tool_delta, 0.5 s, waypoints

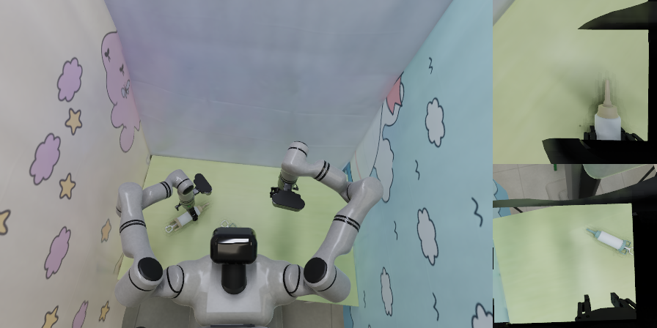R 151 1030 404, -1 100 0, -97 -1 24, 42. L -220 1288 427, -3 100 -3, 60 0 -80, 41. Camera 1316, 2 88 47, 100 -2 0

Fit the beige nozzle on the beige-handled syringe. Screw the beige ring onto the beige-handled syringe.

R500500499500500500501 L498501504500500500459
